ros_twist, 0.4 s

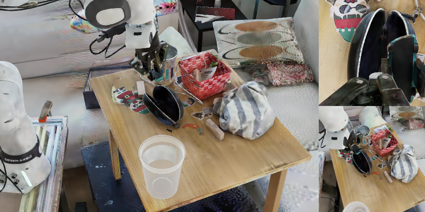R 436 74 137, 15 9 -98, 83 53 17, 26. Camera 376 -894 867, 6 74 -66, 100 -9 -1

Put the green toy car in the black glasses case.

twist: {linear: {x: -0.002, y: 0.001, z: -0.001}, angular: {x: 0.00, y: 0.00, z: 0.00}}
gripper: {position: 0.000}
